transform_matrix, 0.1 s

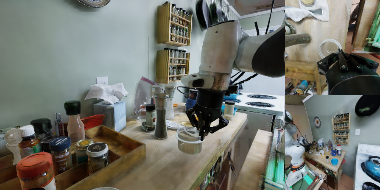R 248 269 74, 11 -2 -99, -99 -5 -11, 3. Camera 79 723 301, 68 -70 -19, -72 -70 0
matrix: 0.047 -0.993 0.107 0.248 -0.999 -0.049 -0.021 0.269 0.026 -0.106 -0.994 0.074; gripper: 0.003

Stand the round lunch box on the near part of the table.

matrix: 0.039 -0.990 0.138 0.251 -0.999 -0.038 0.009 0.269 -0.003 -0.138 -0.990 0.063; gripper: 0.000
